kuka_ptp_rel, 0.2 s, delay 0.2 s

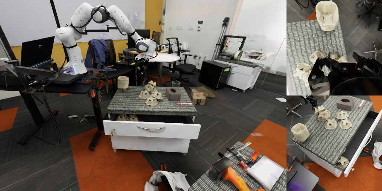R joints 2 50 14 -91 -3 124 17, 590 178 181, -31 10 -95, 8 99 8, 88. Camera 817 -1062 598, -15 87 -47, 99 17 0

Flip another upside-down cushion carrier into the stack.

PTP_REL {A1 5.04, A2 2.46, A3 -2.76, A4 4.25, A5 -5.19, A6 -0.62, A7 1.41}
